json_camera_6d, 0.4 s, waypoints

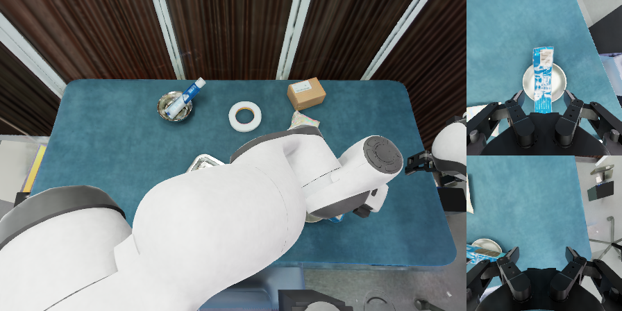R 502 53 661, 1 38 92, 96 26 -11, 85. L 251 113 720, 2 35 94, -53 80 -29, 72. Camera 831, -1 -38 -92
{"right": {"position": [0.502, 0.053, 0.661], "rotation": [0.286, -0.886, 0.366, 0.958, 0.262, -0.115], "gripper": 0.085}, "left": {"position": [0.251, 0.113, 0.720], "rotation": [0.851, 0.486, -0.201, -0.526, 0.799, -0.291], "gripper": 0.072}}

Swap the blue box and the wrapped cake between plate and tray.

{"right": {"position": [0.502, 0.053, 0.661], "rotation": [0.285, -0.886, 0.366, 0.958, 0.261, -0.114], "gripper": 0.085}, "left": {"position": [0.224, 0.150, 0.645], "rotation": [0.849, 0.486, -0.205, -0.528, 0.784, -0.327], "gripper": 0.072}}
